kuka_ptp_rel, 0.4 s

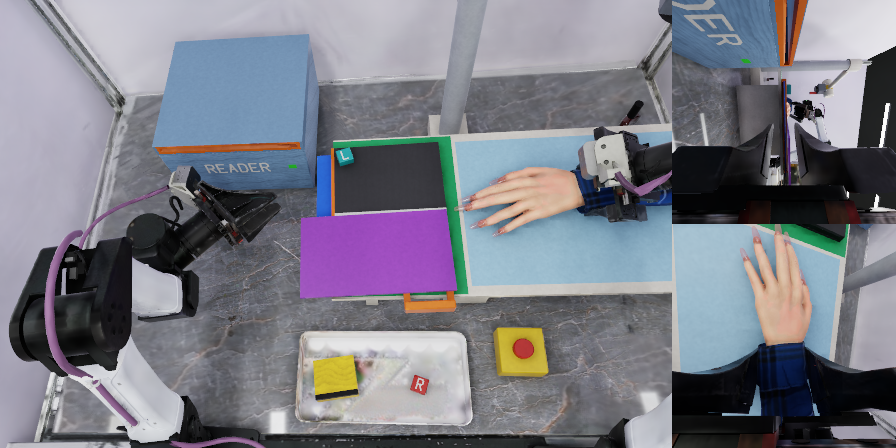R joints -12 107 97 -81 -45 -116, 378 -283 171, 14 69 -71, 95 12 30, 65. L joints 9 109 28 82 54 -90, 370 204 138, 71 -70 0, -1 0 100, 31. Camera -4 4 835, 43 11 -89, 6 -99 -10

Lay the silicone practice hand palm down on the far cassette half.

R: PTP_REL {A1 2.79, A2 0.54, A3 7.75, A4 -1.75, A5 0.22, A6 6.81}
R: GRIP(49.5)
L: GRIP(31.8)
